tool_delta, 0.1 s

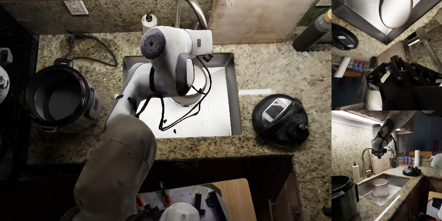R 137 742 410, 49 77 41, -67 4 74, 25. Camera 989, 0 97 23, 100 0 0

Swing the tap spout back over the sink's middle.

R534519471511500520476
